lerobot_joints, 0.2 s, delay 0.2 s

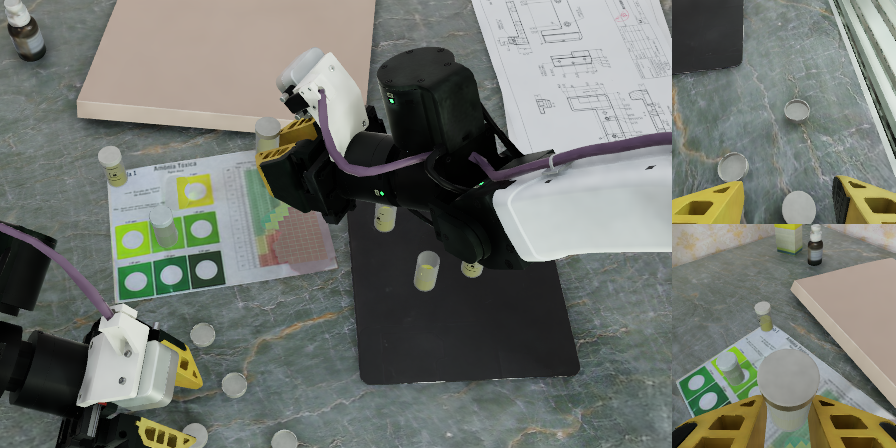R joints 38 106 53 27 -21 -5, 354 50 117, 44 80 -39, 86 -51 -7, 20. L joints -13 69 18 -17 54 68, 141 119 52, -3 -84 -54, -100 7 -5, 43. Camera -112 2 711, 55 -1 -83, 0 -100 1
{"right_j1.pos": 38.3, "right_j2.pos": 105.7, "right_j3.pos": 53.5, "right_j4.pos": 27.5, "right_j5.pos": -20.9, "right_j6.pos": -5.4, "right_grip.pos": 21, "left_j1.pos": -12.8, "left_j2.pos": 68.8, "left_j3.pos": 17.8, "left_j4.pos": -17.1, "left_j5.pos": 54.5, "left_j6.pos": 67.7, "left_grip.pos": 46}

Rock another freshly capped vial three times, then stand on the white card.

{"right_j1.pos": 40.9, "right_j2.pos": 119.3, "right_j3.pos": 69.4, "right_j4.pos": 23.1, "right_j5.pos": -15.3, "right_j6.pos": -5.3, "right_grip.pos": 0, "left_j1.pos": -10.2, "left_j2.pos": 75.0, "left_j3.pos": 14.0, "left_j4.pos": -8.2, "left_j5.pos": 59.8, "left_j6.pos": 69.7, "left_grip.pos": 46}
